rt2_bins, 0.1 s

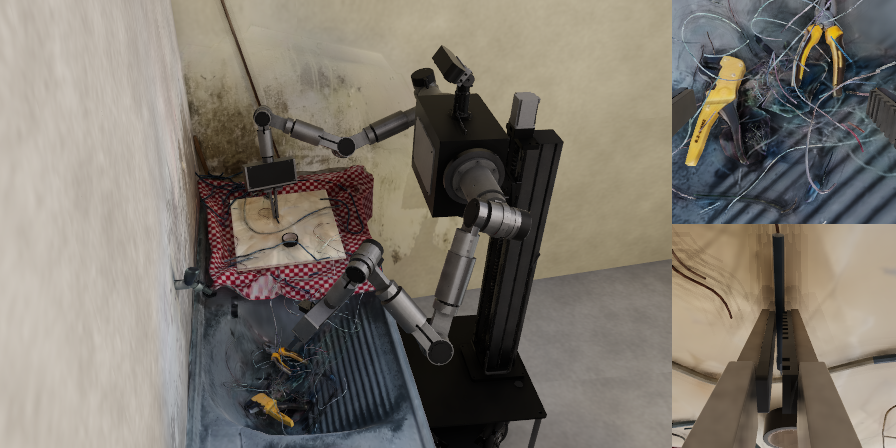R 509 -182 57, -7 26 -96, -97 -25 0, 4. L 458 381 63, 39 -32 -87, -64 -77 -1, 82. Camera 497 1559 1202, -9 -82 -56, -99 10 0

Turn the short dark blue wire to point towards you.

0 126 124 132 126 127 142 255 128 128 128 128 128 128 31
